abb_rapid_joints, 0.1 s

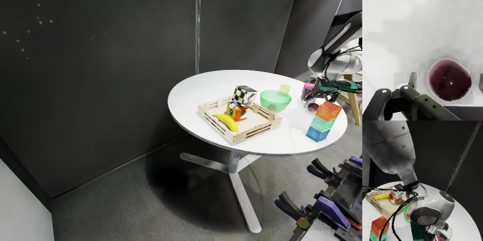R joints -38 46 -9 -100 10 145 -2, 454 -473 25, 0 0 -100, 78 62 0, 83. Camera 215 545 525, 67 -47 -57, -59 -81 -4
MoveAbsJ [-38.0,46.0,-9.1,-100.4,10.5,145.3,-1.8], vmax, fine, tool0;
g_MoveTo 83.3;

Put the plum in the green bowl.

MoveAbsJ [-37.9,45.5,-9.2,-100.9,10.4,145.3,-1.8], vmax, fine, tool0;
g_MoveTo 83.4;
